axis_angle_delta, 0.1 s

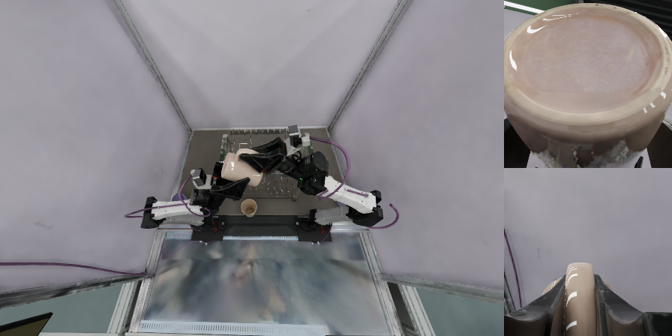R 94 49 591, 14 81 57, 98 -3 -20, 18. L 79 57 519, 31 -47 83, -95 -9 31, 84. Camera -165 14 960, 50 3 -87, 1 -100 -3

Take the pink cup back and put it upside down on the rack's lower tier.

right position: 0.0 0.0 0.0; rotation: -0.54 -0.08 0.84 0.1; gripper: 0.0
left position: 0.0 0.3 0.2; rotation: -1.00 0.01 -0.01 0.9; gripper: 4.3
